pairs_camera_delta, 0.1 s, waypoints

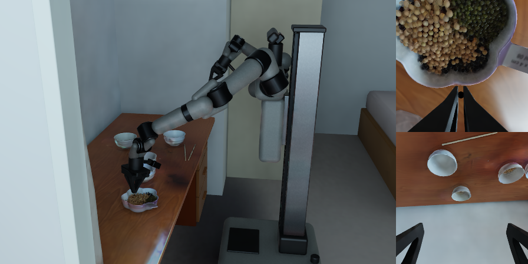R 66 -253 2079, -56 78 29, -12 27 -96, 89. L -241 220 1616, -10 96 25, 71 25 -67, 5. Camera 845, 0 -94 -34

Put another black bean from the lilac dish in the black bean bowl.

L: position x=+1 y=-15 z=+25 rotation rx=+0.3 ry=-0.5 rz=+0.2 grip=-3
